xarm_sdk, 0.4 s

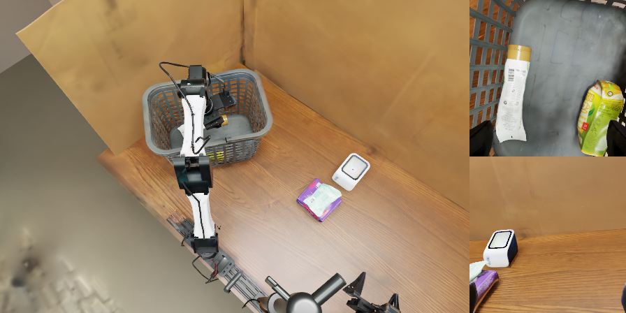R 243 -219 200, 99 15 -2, 15 -98 -16, 101. L 344 525 237, 35 1 -94, -42 -89 -16, 77. Camera -59 40 1150, 32 31 -89, 66 -75 -2
right.set_servo_cartesian([243.0, -219.1, 200.1, -98.5, -80.4, -72.9])
right.set_gripper_position(846)
left.set_servo_cartesian([344.2, 524.7, 237.2, -170.2, -17.8, -28.0])
left.set_gripper_position(642)

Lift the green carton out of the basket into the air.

right.set_servo_cartesian([243.0, -219.1, 200.4, -98.2, -80.4, -73.1])
left.set_servo_cartesian([278.3, 545.5, 177.8, -178.8, -11.9, -36.0])
left.set_gripper_position(640)
